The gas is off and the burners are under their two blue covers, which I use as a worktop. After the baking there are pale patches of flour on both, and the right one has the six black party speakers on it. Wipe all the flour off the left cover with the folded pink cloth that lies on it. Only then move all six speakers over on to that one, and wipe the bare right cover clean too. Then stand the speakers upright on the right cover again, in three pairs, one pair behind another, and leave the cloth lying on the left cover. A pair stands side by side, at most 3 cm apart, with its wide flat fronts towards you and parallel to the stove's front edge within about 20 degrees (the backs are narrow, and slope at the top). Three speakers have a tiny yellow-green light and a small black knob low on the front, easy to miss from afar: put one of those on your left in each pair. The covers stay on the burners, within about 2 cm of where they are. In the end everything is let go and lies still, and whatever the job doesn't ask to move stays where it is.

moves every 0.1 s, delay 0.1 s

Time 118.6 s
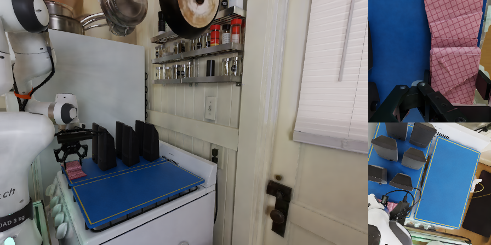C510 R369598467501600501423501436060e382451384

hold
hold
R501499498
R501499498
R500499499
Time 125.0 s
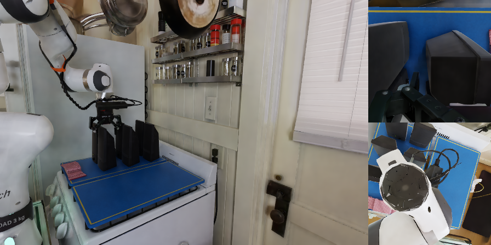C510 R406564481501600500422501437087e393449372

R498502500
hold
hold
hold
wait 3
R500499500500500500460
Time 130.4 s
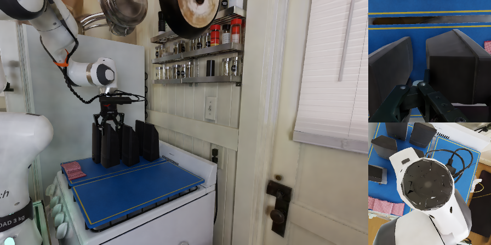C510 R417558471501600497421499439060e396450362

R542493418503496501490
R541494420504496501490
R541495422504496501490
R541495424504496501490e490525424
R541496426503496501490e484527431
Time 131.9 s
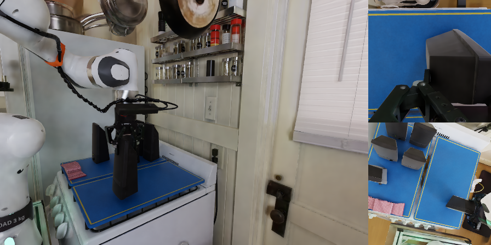C510 R451560416499600498422498438060e392463318

R505511503503497498490
R505510504502497498490
R505509504502497498490
R505507504502497498490
R506505505502497498490
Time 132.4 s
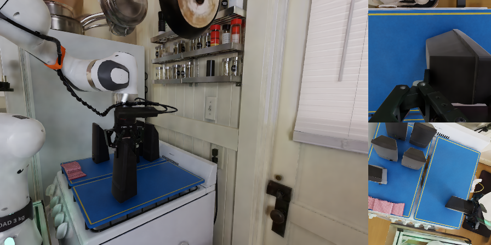C510 R450562416498600498422497438060e392463318

R506504505502497498490
R506503505503497498490
R506502505503497498490
R506502504503497498490
R504502503502498498490
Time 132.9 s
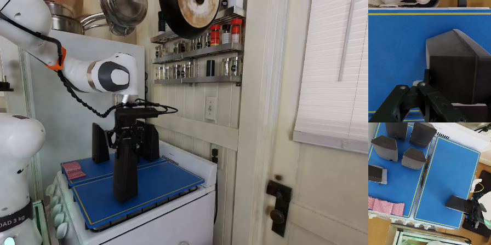C510 R451563416499600499422499437060e392462318

R502502502
hold
hold
hold
hold
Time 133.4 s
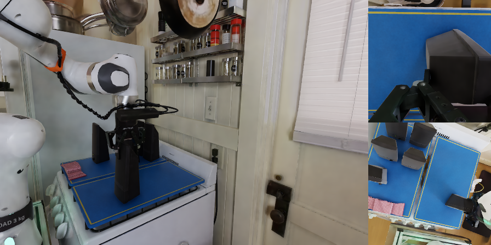C510 R452564417500600500423500436060e392462318

hold
R498499499500500500528
R497499497500500500528
R495499496500500500528
R492499494500500500520
R491496495499500500512
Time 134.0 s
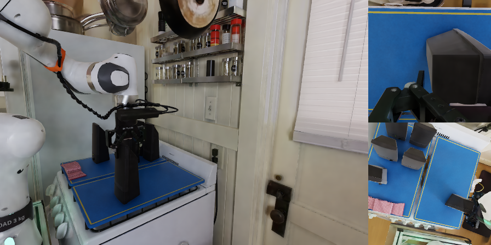C510 R452563417501600501423501436082e392463318

R490493495
R484474505
R477457514
R463447532498502502500
R452446548498502503500
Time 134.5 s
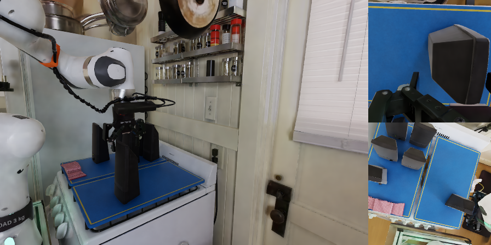C510 R448554421503600503424504435087e392463317

R444462559497502504500
R441479564496502504500
R441494566494502504500
R443501567493503503500
R445504572494503502500
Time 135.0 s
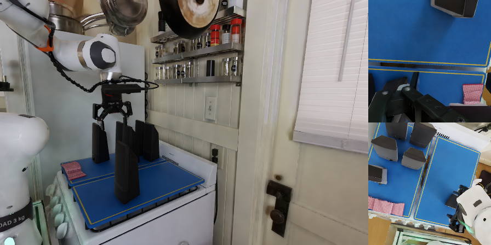C510 R429543444502600505425504434087e396459327

R446505574495503502500
R447505576495503502500
R447505577496503502500
R447505578496503501500
R446505579496503501500
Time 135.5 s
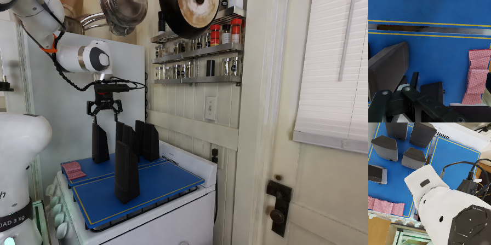C510 R411543470501600504425503434087e396451350

R446505578496503501500
R445506579496503501500
R450507572496503501500
R454508565496503502500
R464508547496503502500
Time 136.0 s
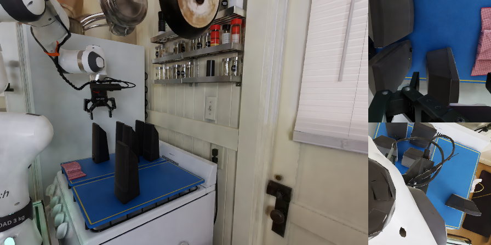C510 R396543493502600504425504434087e390449372

R473507532496503502500
R480505516495503502500
R483503506495503503500
R484502499495503503500
R484503496495503503500
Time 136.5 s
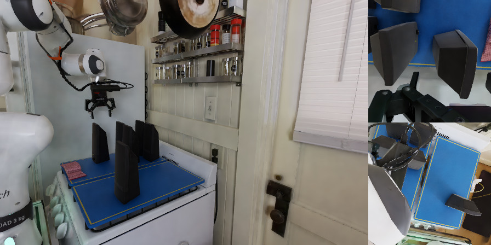C510 R391544504503600504425505435087e386451384

R484504495495503503500
R484504495495502503500
R487504497496502502500
R491503499497501501500
R495502500
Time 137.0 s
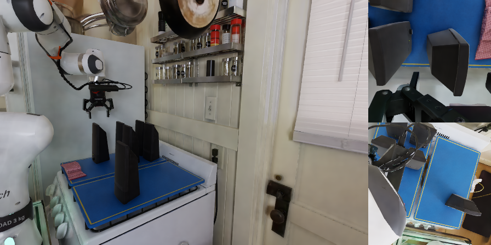C510 R388544503501600500423501436087e386452385

hold
hold
hold
hold
hold
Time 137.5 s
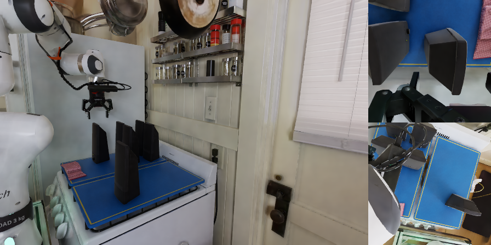C510 R387545503501600499423500436087e385452387

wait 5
R501501499
R501503499
R501513500501501500500
R501524500
R501540500
R501553503
R501553504
R501548505
R502533505
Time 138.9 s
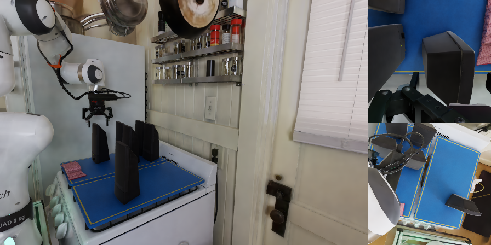C510 R387559502501600498422499437087e384453389

R502520505
R502509505
R501504505503499501500
R501503505
R502503505
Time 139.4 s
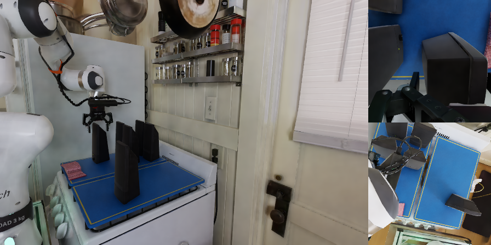C510 R387563502501600498422499438087e383454392

R502503505
R502504503
R501504501
R500503500
hold
